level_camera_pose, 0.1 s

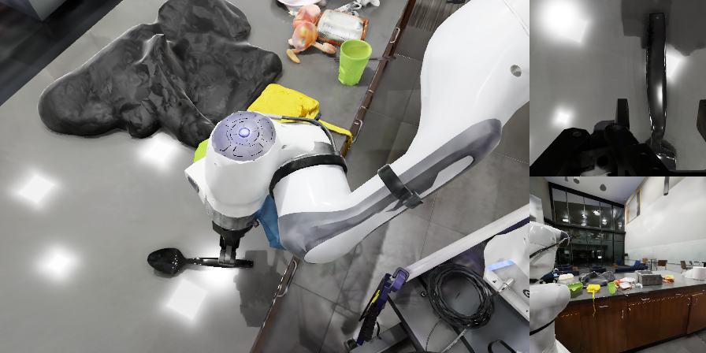R -76 636 230, -15 99 -1, -7 -2 -100, 46. Camera 746, -1 86 51, 100 1 0
R481659307485599499493498400046

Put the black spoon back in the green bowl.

R483667305480598500499500400046
